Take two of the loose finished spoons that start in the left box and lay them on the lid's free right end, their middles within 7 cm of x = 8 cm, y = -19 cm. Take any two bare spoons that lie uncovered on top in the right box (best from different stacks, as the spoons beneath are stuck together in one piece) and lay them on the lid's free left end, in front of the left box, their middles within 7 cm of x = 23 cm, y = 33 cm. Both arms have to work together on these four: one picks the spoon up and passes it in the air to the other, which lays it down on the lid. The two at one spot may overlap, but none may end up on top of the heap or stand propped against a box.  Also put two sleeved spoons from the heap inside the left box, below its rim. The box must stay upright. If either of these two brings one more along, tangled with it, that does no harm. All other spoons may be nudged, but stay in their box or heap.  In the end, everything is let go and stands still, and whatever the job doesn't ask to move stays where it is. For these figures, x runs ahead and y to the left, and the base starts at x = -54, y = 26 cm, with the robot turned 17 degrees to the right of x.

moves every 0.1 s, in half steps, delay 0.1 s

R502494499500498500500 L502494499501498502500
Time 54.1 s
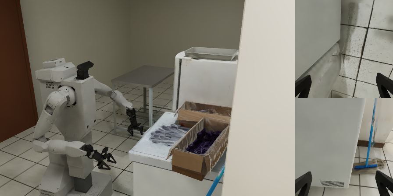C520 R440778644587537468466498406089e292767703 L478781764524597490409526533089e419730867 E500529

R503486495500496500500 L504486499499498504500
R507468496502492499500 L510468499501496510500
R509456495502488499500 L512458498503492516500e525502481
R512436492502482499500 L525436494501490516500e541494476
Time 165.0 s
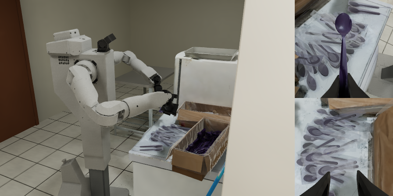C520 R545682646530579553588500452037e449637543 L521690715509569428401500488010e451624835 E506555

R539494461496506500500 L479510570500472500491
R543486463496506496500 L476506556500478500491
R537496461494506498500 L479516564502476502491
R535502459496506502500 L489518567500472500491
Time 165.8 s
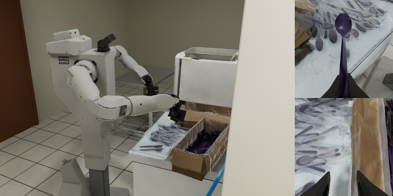C520 R557685631532583546584498445037e452630543 L519696736535567434411501454010e431614842 E506555

R536498467494504500500 L504530552500476502491
R533504463496504502500 L513534559500470500491
R532502467496506500500 L512530551500474500491
R531498465496506500500 L504534554500476502491e494482500
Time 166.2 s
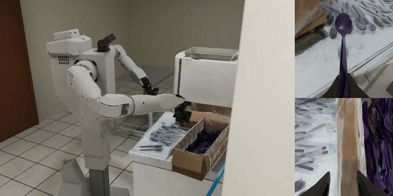C520 R564686624533584542582497442037e455628544 L520704746545567441421500439010e427612842 E506555

R537502463494504500504 L510534557500472500491e496482500
R535502463494504500504 L508536558500472502491
R534500467496504500500 L501548564500470504491
R535500465496506502500 L505544564500468502491
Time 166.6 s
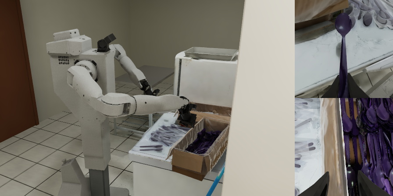C520 R570687617534586538580495440040e457627545 L522710756555567450433499425010e427611843 E506555

R532500467496506500500 L510528549500476500491
R535500463496506500500 L513532543500478500491
R541504457494506502500 L522540544500474500491
R552506446492506501500 L532548524500480502491
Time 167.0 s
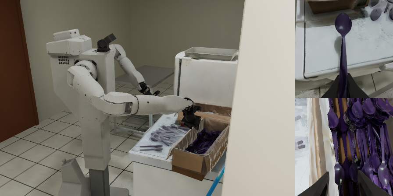C520 R577689609534588534577494437040e460627548 L526717767565566462449500414010e428613842 E506555

R550502450494506500500 L540544495500492500491
R547500454494506502500e526506522 L544536475
R541502461494506502500e524510522 L542530473
R532506473498506500500 L534522477
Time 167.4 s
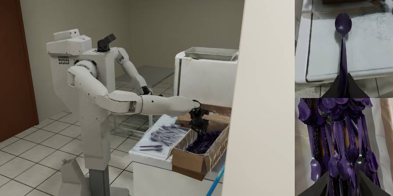C520 R587688598536589528574491434040e464627551 L533726765566567464452500412010e434619841 E506555

R519520485 L525516484
R515522491498502502500 L519512488
R515518493 L517508493
R514512497 L516506495
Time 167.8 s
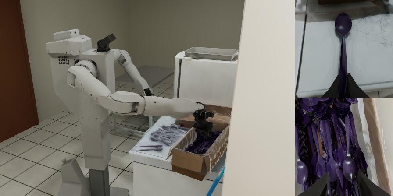C520 R591692596535590526573491432040e467628554 L537729763565567464452500412010e439624839 E506555

R512508497 L514502495
R508510499498500502500 L510502495
R506512502 L508500495
R504514506e505516512 L508500495
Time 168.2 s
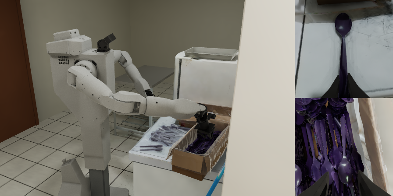C520 R593694595535590526573491432040e469629556 L539730762566566464452500412010e441625839 E506555

R504512506e503518510 L506500498
R498512502
R498506500
R498500500
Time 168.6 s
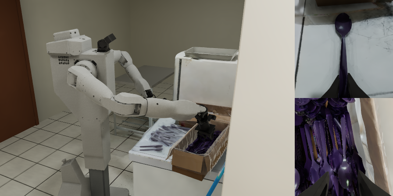C520 R593696596535590526573491432040e470631557 L539730762566566464452500412010e441626838 E506555

hold
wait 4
R504506504 L500498502500500502514
R508514505 L500498500500500502514
R515534513500500500486 L500496500500500500512
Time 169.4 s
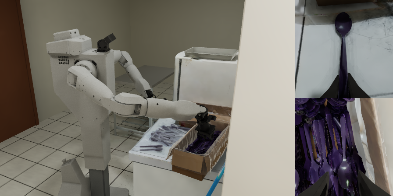C520 R594697596535590526573491432040e471633559 L540731762565567465453500412020e441626838 E506555

R522546520500500500486 L500494498
R522552522500500500486 L496492500
R518548523500500500494 L494488502
R513538517 L479472512
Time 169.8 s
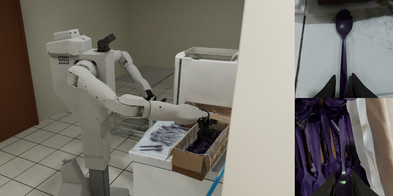C520 R598707599535590526573492432019e474636564 L539730762565567464453499412022e440624839 E506555

R513528509 L463460519
R510518505 L460450527500502500505
R508512503 L464446523500504500505
R504504504498500500496 L474452506502508500505
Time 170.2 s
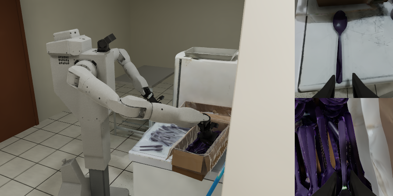C520 R600711600535590526573492432019e476639568 L532723764564567463451498413025e435619841 E506555

L483456491502512498500
R500498502500500500490e498506502 L491456485500514498500
R502496500500500498492e498508502 L488460481500514500500
R498500500500500500491 L491460485500512500505
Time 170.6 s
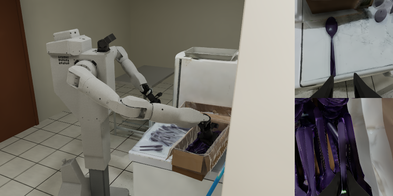C520 R600711601536590526573491432007e476640568 L529716761561567457443498418027e430615842 E506555

R498500500500500502494 L491460487500512498505
R500496500500500500494 L491460485500514498505
R500492500500500500494 L489460483502514500500
R500478500 L491460485502514500500e494474500
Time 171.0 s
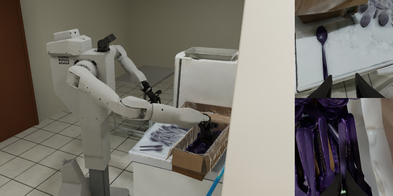C520 R600712601535590525573491432006e476640568 L527709757556567451436498423033e428612842 E506555

R500464502 L491460483500514498500e494474500
R500438502 L481468483500516500505
R504422496 L473480488502512504505
R508430493 L488482495502508502500
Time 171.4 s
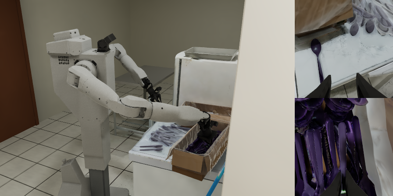C520 R599706602533591526573492432006e476637567 L525703753552566446429499430036e427609842 E506555

R508440495 L494480494500506500500
R504452498 L496480494500506500500
R502458500 L496482494
R504462498 L498482496502504498500
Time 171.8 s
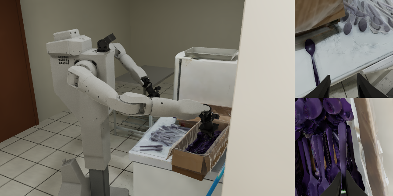C520 R600696602534590526573492432006e476633565 L524700751549566444426498433037e426608843 E506555

R502468498 L496486498
R504470498 L496488500500504500500
R504474498 L498488500
R502474498 L500488500
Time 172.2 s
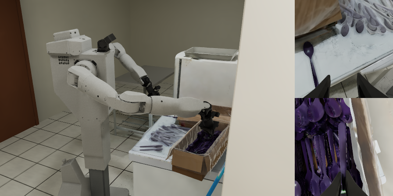C520 R600693601534590526573492432006e476631564 L523699750548566443425498434037e426608843 E506555

R502474500 L500488500502502500500
R502472500 L498488500
R504478498 L498490500
R504484498 L498492502
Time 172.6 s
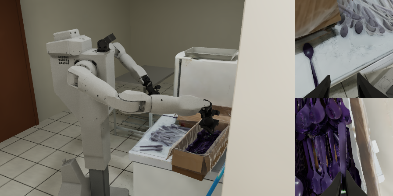C520 R599690602534590526573492432006e475630564 L524698750548567443424498435037e426607843 E506555

R504490498 L498494504
R502490500 L498494504
R502490500 L500494504
R502492498 L500494502
R502492498 L500496500
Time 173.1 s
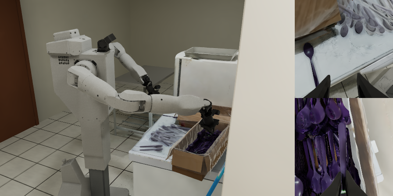C520 R600690601534590526573491433006e475630564 L523698750548567443424499435037e426607843 E506555

R500494500
R500494500
R502496498
hold
R500496502
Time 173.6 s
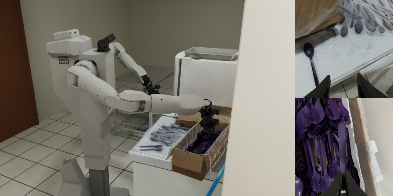C520 R600690601534590526573491432006e475630563 L523698750548567443424499435037e426607843 E506555

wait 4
R489496513502498500494 L501492490500506500500
R478496524504496500495 L504488480500512500500
R461496539506494498495 L509482465500518500500
R449498544506494498494 L512480453500520500500
R443504544506494500494 L512480451500520500500
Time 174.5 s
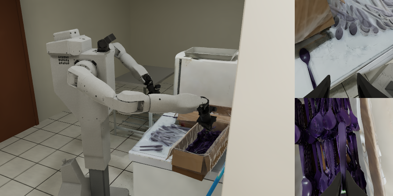C520 R594687609535589530576492435006e472631560 L524695745541568439417499444037e428609842 E506555

R445504544506494500494 L512480451500522500500
R445502546506494500494 L512480453500522500500
R444500550506492500494e472496474 L514478451500522500500
R462500531504496500495e483488481 L509484463500514500500
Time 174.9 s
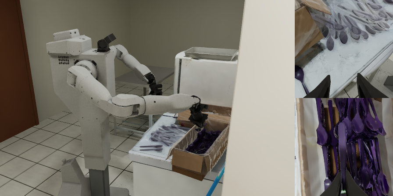C520 R583687619534587536579494439006e466633555 L526691736531568434410499457037e434614841 E506555

R462498531504496500495 L509484463500514500500
R461488539506494496494 L509482459500518502500
R446490552508492497494 L514478451500522500500
R460502533504496500494 L513482461500516498500
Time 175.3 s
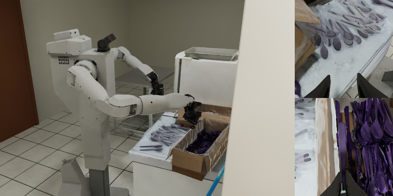C520 R576684627535584540581494442006e463633551 L527688729522569431405499469037e440618840 E506555

R458508533504496502495 L509484463500514500500
R455502540506494500495e485490487 L509482459500518502500
R444498552508492499495e483488483 L514478453500522500500
R464492533504494498495 L513482459500516498500
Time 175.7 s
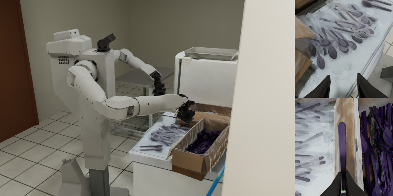C520 R565688636532584545584497445006e460634549 L529685722513570430402499481037e447623837 E506555

R468486532504496498495 L509484459500514498500
R459490539506496498495 L507482457500520500500
R444494552508492499495 L514476453500522500500
R459504537504494502495e495486492 L513478459500514498500
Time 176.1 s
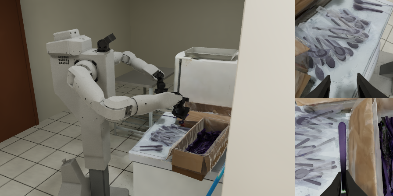C520 R559684644533581549586497449006e458633548 L530682715504570429400499493037e455627833 E506555

R461506535504496502495e498482494 L509480459500514500500
R461490539504494498495 L509482459500520500500
R454474554508492495494 L514480453500522500500
R467488537506494498495 L511480459500516500500
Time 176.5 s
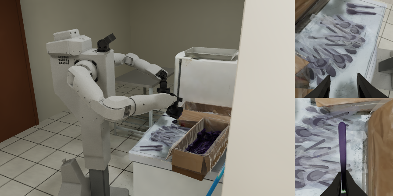C520 R550685652530580552588498452006e456633547 L532680708495571430400499506037e463631829 E506555

R463498535506494500495 L509480459500516498500
R455502542506494500495 L509480457500520500500
R442498555508492499495e496498498 L516476453500520498500
R459498537506494502495e500490498 L509480457498516498500e540520467
